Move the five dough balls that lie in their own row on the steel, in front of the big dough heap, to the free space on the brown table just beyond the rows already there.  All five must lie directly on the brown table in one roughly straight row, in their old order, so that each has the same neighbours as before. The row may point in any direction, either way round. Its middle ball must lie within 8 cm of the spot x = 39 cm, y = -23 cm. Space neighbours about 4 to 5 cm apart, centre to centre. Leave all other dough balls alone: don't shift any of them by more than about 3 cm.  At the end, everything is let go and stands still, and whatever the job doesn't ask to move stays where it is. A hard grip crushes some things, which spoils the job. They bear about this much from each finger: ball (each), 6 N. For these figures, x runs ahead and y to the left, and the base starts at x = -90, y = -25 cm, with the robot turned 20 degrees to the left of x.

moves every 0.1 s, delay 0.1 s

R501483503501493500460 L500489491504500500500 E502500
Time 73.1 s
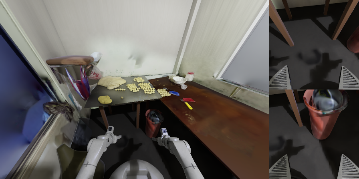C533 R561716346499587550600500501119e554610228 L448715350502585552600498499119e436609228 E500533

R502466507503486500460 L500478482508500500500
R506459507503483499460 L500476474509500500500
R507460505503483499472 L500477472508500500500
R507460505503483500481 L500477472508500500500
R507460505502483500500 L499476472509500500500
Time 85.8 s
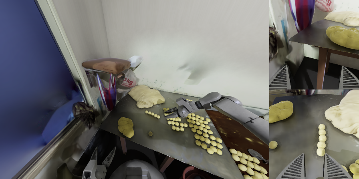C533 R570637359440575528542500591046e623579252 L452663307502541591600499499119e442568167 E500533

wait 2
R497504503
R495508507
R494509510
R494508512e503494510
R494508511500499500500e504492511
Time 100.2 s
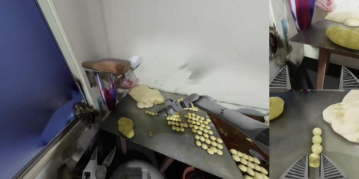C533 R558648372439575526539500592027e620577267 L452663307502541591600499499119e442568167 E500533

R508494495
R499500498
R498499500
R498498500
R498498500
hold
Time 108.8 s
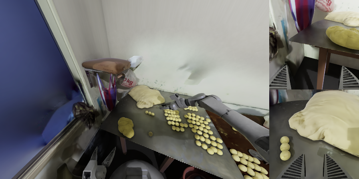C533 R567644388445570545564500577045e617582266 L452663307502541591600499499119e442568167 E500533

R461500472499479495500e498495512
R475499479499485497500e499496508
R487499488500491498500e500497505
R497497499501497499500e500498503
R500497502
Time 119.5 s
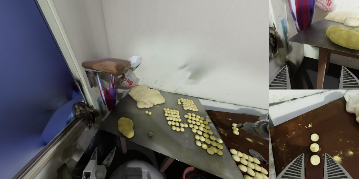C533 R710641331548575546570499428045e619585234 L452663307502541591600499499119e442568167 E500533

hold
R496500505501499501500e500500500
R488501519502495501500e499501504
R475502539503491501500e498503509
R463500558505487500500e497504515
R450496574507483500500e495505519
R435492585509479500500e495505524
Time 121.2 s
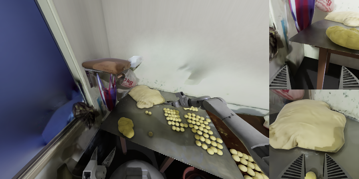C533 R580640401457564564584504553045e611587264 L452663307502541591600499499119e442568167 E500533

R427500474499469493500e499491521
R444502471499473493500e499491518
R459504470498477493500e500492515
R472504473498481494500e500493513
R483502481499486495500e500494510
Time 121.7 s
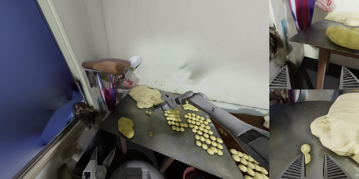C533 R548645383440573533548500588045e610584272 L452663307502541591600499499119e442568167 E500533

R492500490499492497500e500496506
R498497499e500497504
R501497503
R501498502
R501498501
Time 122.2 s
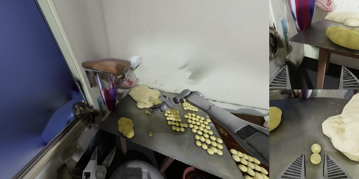C533 R544646379439575525539500592045e610583275 L452663307502541591600499499119e442568167 E500533

R501498501
R500498501
hold
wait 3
R498505502
R496511503
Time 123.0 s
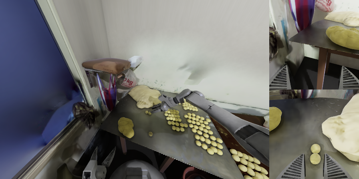C533 R544646379439575526539500592045e610583275 L452663307502541591600499499119e442568167 E500533

R494514504
R493513505
R495509504
R496509503
R496513502
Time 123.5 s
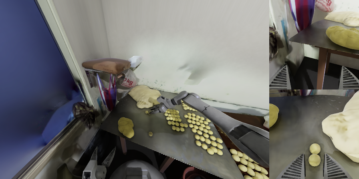C533 R542652381439575525539500592045e607585276 L452663307502541591600499499119e442568167 E500533

R496511501
R497509501
R498509501
R499507500500501500490
R499505500500501500490
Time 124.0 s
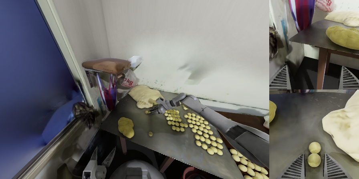C533 R541656382439575526539500592043e605586276 L452663307502541591600499499119e442568167 E500533

R499504499500500500486
R500504499500500500491
R500503498
R500503498
R500503498
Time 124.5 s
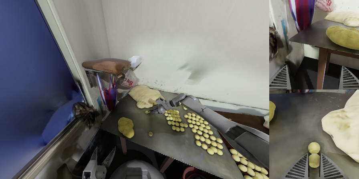C533 R541656382439575526539499592026e605586276 L452663307502541591600499499119e442568167 E500533

R500503498
R502496498
R503489498
R514470494
R523455489e530478492
R518472492e522483494
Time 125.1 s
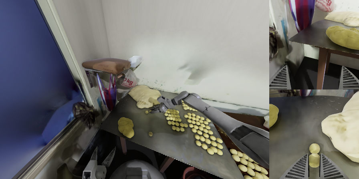C533 R544648380439575526539500592026e608584275 L452663307502541591600499499119e442568167 E500533

R510491499
R501497501
R500497501
R500497501
R499497501
R499497501
R500498501
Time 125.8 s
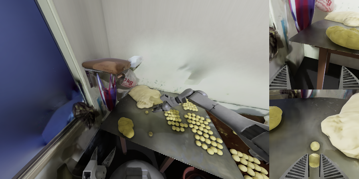C533 R547644378440575526539500592026e613580274 L452663307502541591600499499119e442568167 E500533

hold
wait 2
R500498502500501501500e500500500
R502495509501504502500e499502499
R506491519503509504500e498505496
R509489524504513506500e497508492
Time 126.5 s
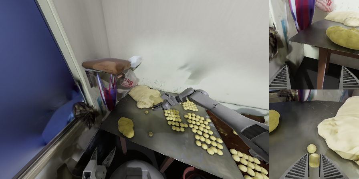C533 R548641382439573531543498590026e613581274 L452663307502541591600499499119e442568167 E500533

R515489527504516507500e496510490
R524488530503520508500e495512488
R536489530503524508500e495513485
R550491527502527508500e495514481
R565498519501529509500e496514478
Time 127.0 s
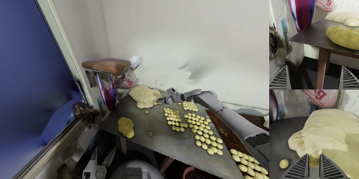C533 R563629401446561559573499568026e612585268 L452663307502541591600499499119e442568167 E500533

R580504509500530508500e496514475
R593513496497532507500e497513472
R602520481495533506500e497512470
R609527464493533505500e498511468
R611532447492533504500e498509465
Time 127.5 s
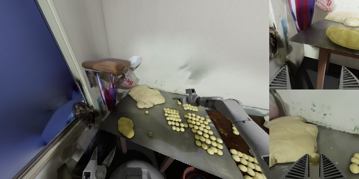C533 R613627405482555581598510515026e611590256 L452663307502541591600499499119e442568167 E500533

R609535432491532503500e499507464
R604536419489530502500e500505464
R597534409489528501500e500503465
R586529404489526500500e500501465
R574526403489523500500e500500467
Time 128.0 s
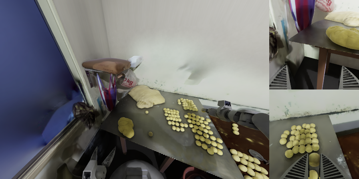C533 R671638369524566571590511458026e611593240 L452663307502541591600499499119e442568167 E500533

R562520407489520499500e500498471
R550515416490517499500e500498474
R537510429492514499500e500497478
R526507446494510499500e499498483
R514506467496505500500e499499489
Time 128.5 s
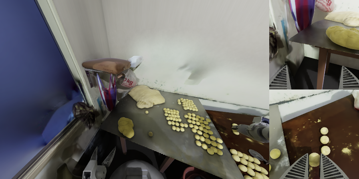C533 R700643329546574550572502431026e612592228 L452663307502541591600499499119e442568167 E500533

R504505485e499499495
R500504494
R500503496
R500502497
R500502497
R500502497
R500502498
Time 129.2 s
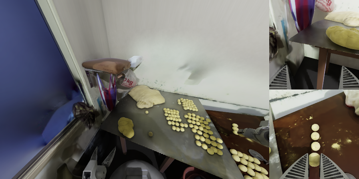C533 R702643323547575547570500429026e612591226 L452663307502541591600499499119e442568167 E500533

hold
hold
R502506501
R504511503
R506512505
R507512506e505495496
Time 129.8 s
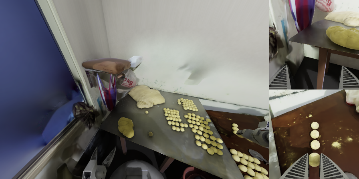C533 R703647323546576546570500429026e612591226 L452663307502541591600499499119e442568167 E500533

R507511507e506494497
R508510505
R505508505
R505508504
R505510506
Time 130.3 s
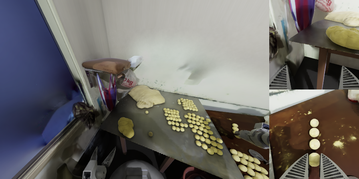C533 R705653325546576546570500429026e613590226 L452663307502541591600499499119e442568167 E500533

R504508505
R503505505
R502505504
R502503504
R501502503
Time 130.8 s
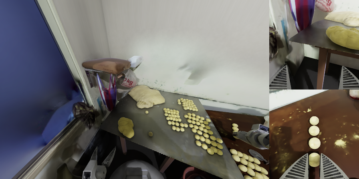C533 R706658326547576546570500429026e613590227 L452663307502541591600499499119e442568167 E500533

R501501502500500499521
R500500502500500499521
R501499502500500499512
R501498503
R501498503
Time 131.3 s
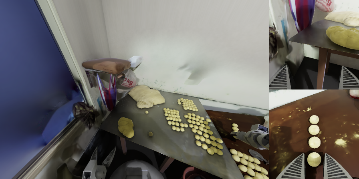C533 R706659326547576546570500429045e613590227 L452663307502541591600499499119e442568167 E500533

R501498502
hold
R499488499
R497478497
R490463491
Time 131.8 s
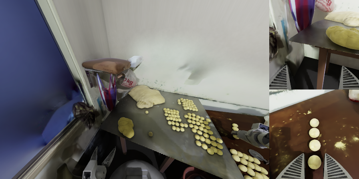C533 R706654327548575546570499428045e613590227 L452663307502541591600499499119e442568167 E500533

R485453486
R488473490
R493496495e503496492
R497503497e503496493
R500502497
